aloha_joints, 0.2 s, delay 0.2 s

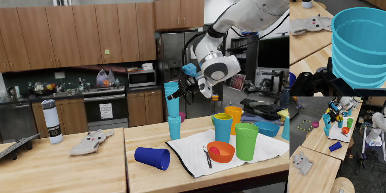R joints 33 -10 -32 -138 92 146 58, 587 95 268, 62 63 -47, 71 -70 0, 75. Camera -207 435 493, 94 -23 -24, -26 -96 -9
[0.584, -0.174, -0.560, -2.415, 1.599, 2.552, 1.009, 0.85]

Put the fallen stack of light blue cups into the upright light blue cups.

[0.568, -0.074, -0.597, -2.328, 1.647, 2.453, 0.971, 0.39]
